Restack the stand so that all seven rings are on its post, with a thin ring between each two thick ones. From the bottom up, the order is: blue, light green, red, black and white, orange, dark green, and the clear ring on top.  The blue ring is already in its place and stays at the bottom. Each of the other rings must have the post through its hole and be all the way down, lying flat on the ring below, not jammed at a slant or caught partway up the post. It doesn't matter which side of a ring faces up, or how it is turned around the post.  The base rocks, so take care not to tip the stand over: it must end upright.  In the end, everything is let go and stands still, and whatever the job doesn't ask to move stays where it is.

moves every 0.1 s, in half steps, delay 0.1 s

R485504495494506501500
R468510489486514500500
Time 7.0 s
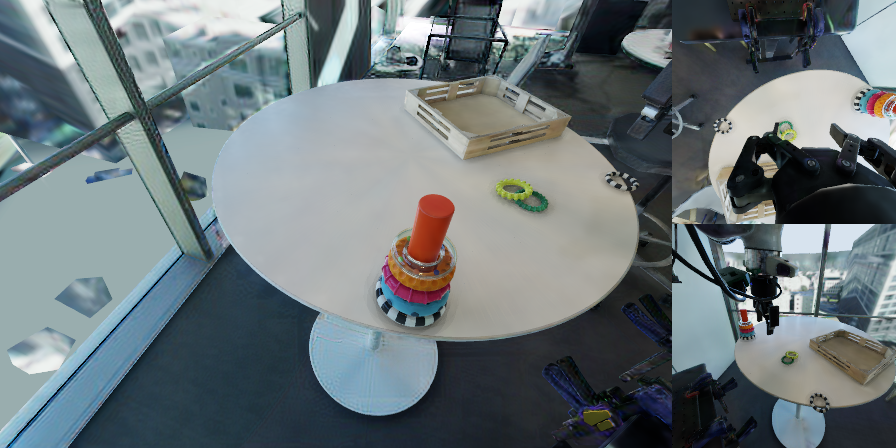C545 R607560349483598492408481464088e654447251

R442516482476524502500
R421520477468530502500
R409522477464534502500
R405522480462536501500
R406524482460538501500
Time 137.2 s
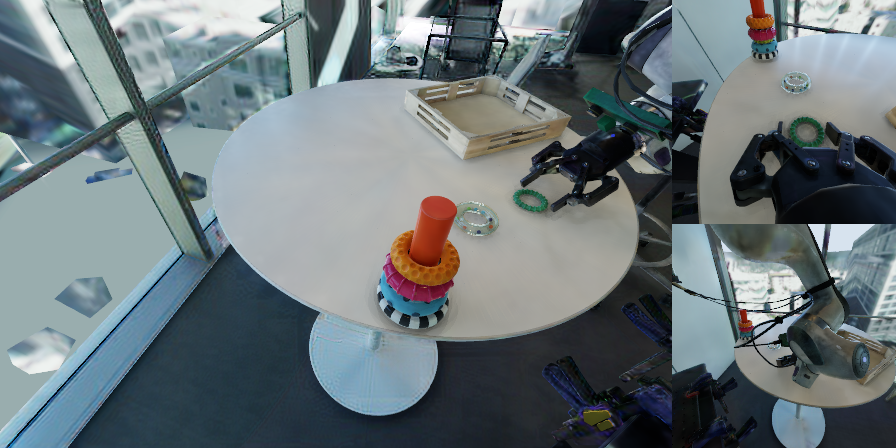C545 R595604371422556473468501595076e642474311

R492516510502508498500
R493516507502506498500
R496512503
R500506502
hold
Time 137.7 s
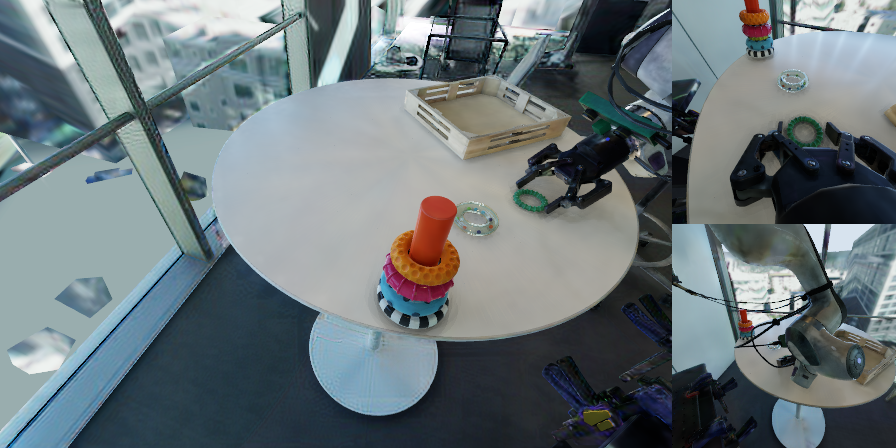C545 R594606372422557476471501596076e641475312

R504498501
R504498501
hold
hold
R498496498
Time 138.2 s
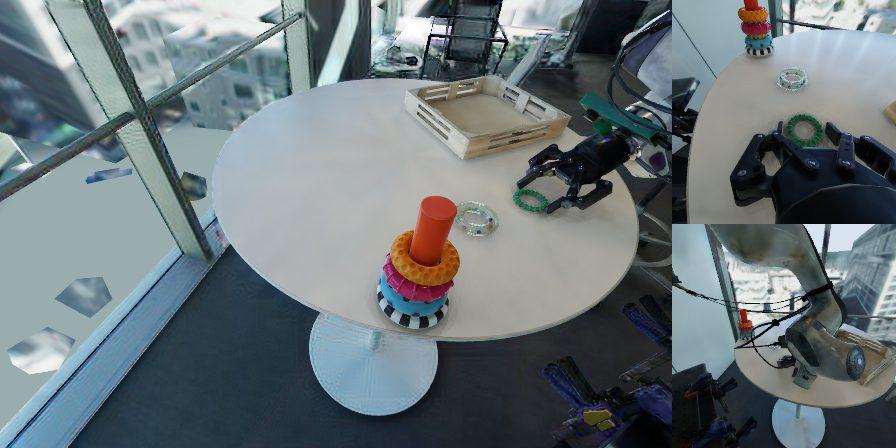C545 R594606373422558476471500596076e641475312

R498496498
R498496498
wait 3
R500496500500500500460
R500496500500500500460
R500496500500500500460
R500496500500500500460
R500498500500500500460
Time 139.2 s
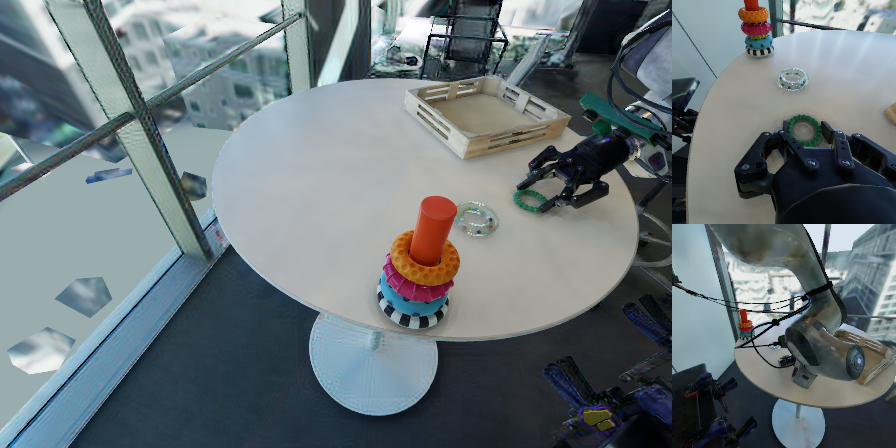C545 R594606373422558477471500596061e640475312

R500498498500500500460
R500498498500500500460
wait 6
R495470495
R490438492
R464410470498494500490
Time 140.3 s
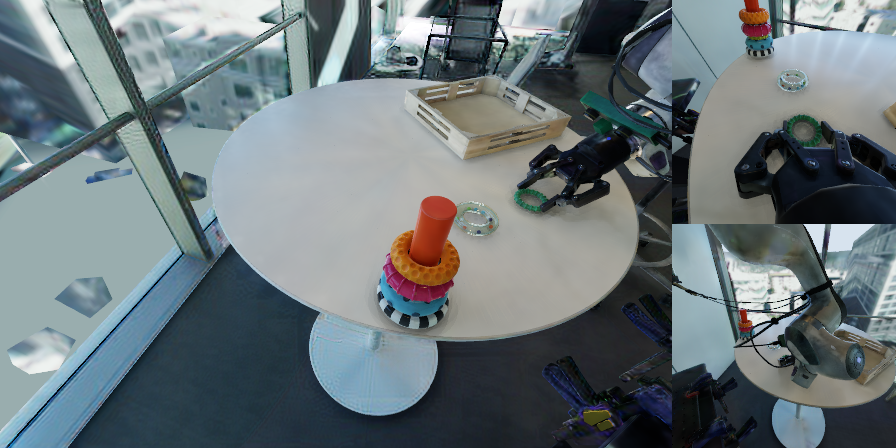C545 R594604372422558477471499596061e640473309

R440394447498488500490
R422392426498484498490
R414398411497480494490
R413402406497480494490
R415406405497480492490
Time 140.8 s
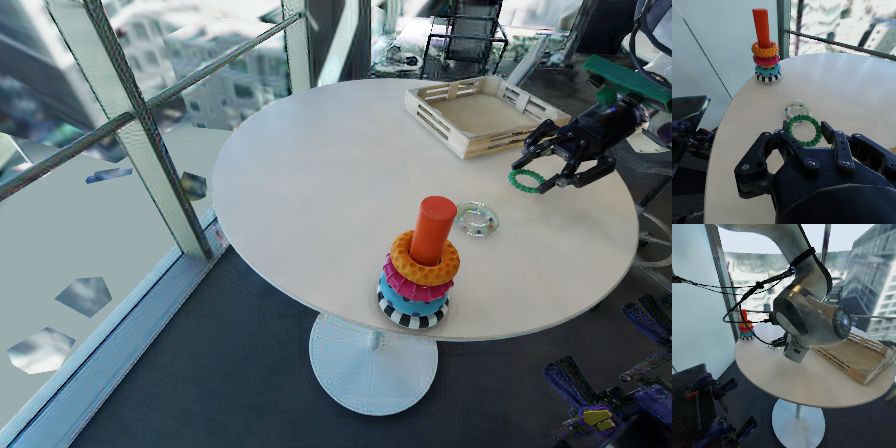C545 R578585362422556471464498593061e638463297

R419408408497482492490
R422410412497482492490
R422412414499482492490
R421414416499480492490
R418418415499478492490
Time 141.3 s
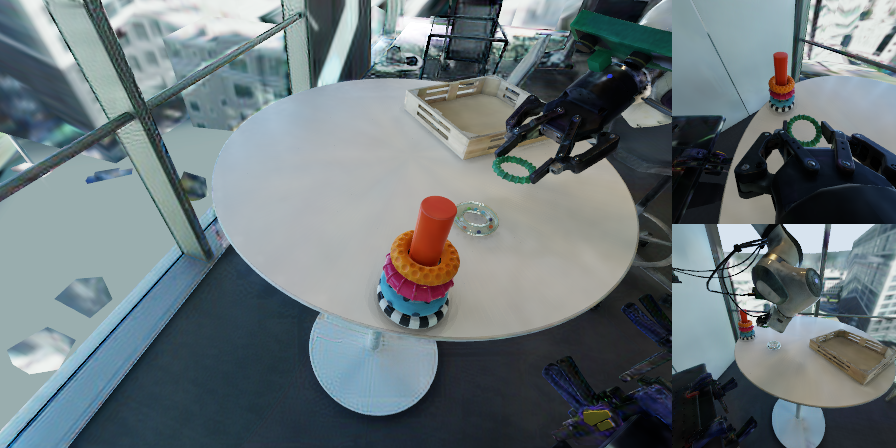C545 R560567346426556462453499588061e637455283

R416420415499478494490
R426432424499480494490
R435444432499484494490
R443454441499486492490
R465472461499490492490
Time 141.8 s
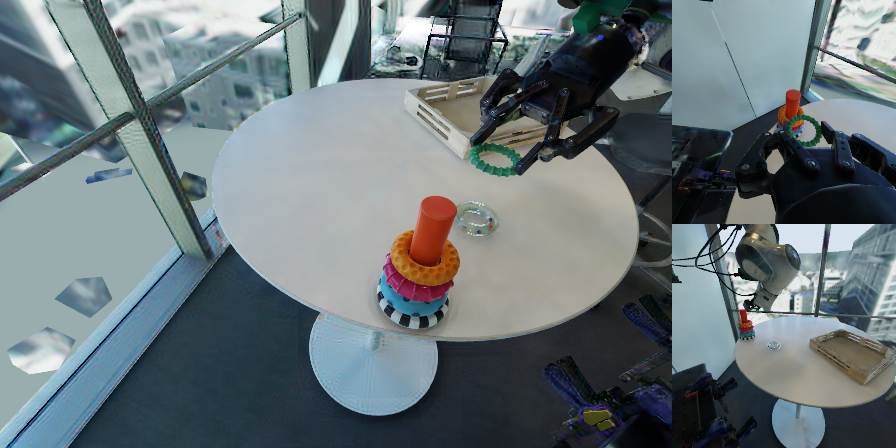C545 R544554332431556454443498582061e637451274

R461480462499490492490
R452486460499490494490
R442488455499490494490
R450492468501492494490
R449498476501494494490
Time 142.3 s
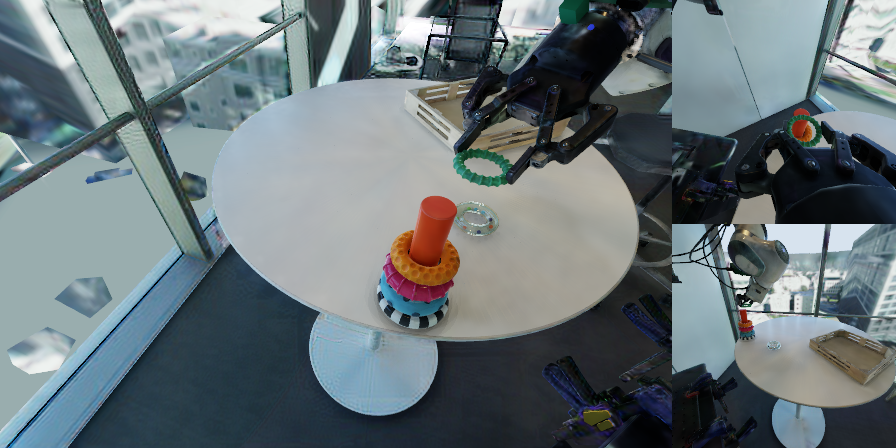C545 R536551321435556448438500578061e636451270

R453502486501496496490
R456506489501496496490
R456508493
R457510499502498498490
R460510505
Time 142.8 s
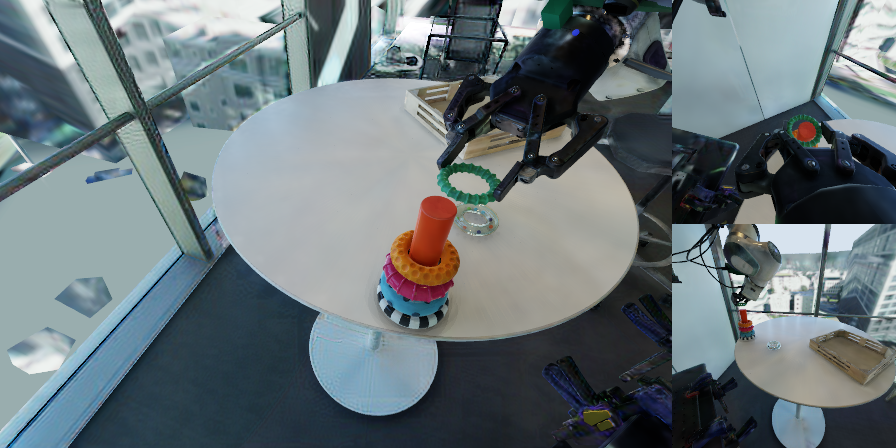C545 R531551315438557446434500575061e635451270

R466514512
R468518516
R471520517
R470522515
R470522515
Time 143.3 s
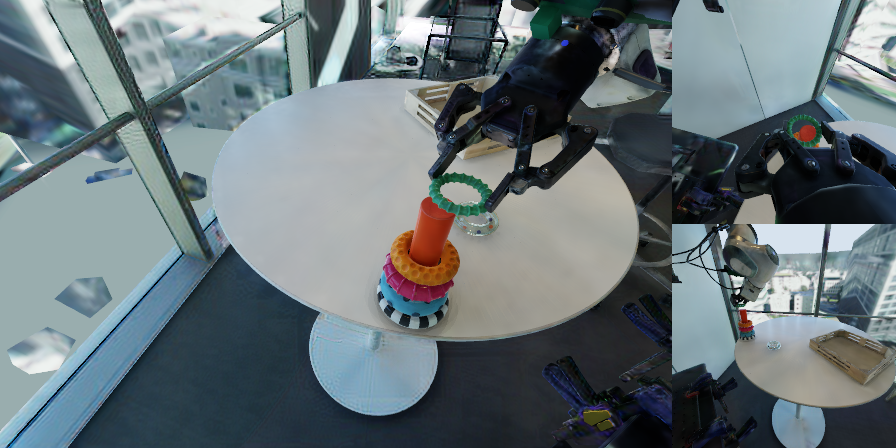C545 R529553314439558446434501575061e633451270

R472518515
R474512517
R475508519
R477506518
R477504518
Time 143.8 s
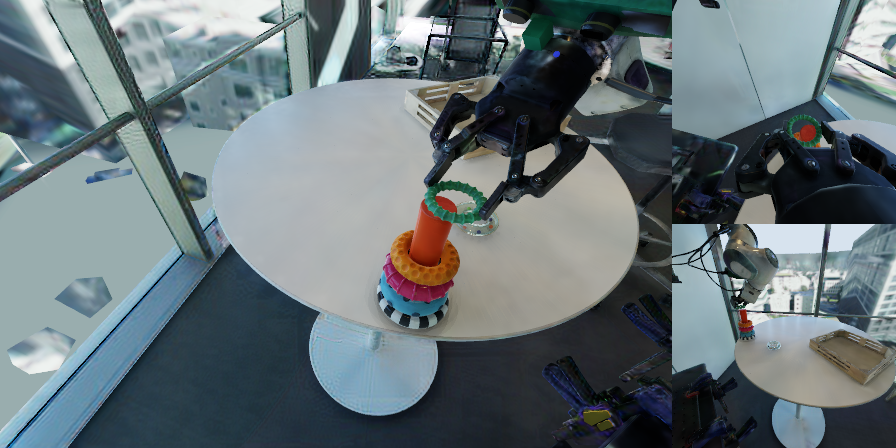C545 R528555314439558446434501575061e632452271

R480504516
R486504513
R492504510
R499502504
R502498502
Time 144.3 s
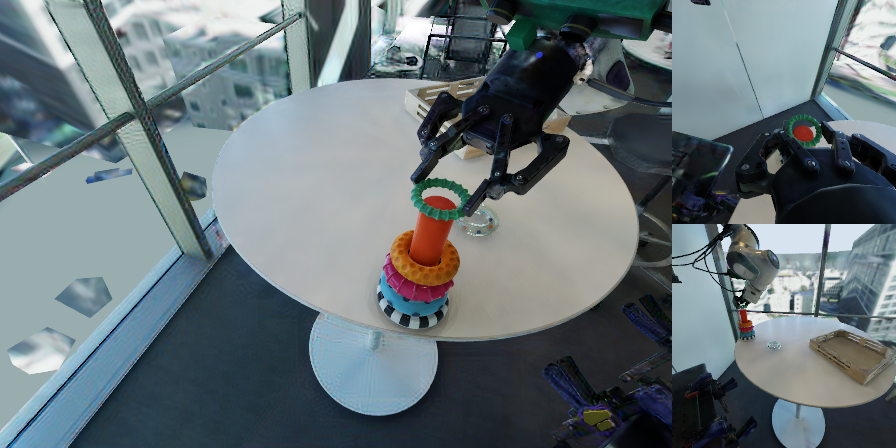C545 R525556316438558446435500576061e631453273

R504496499
R504496499
R504496499
R504496497
R504496497
R504496497
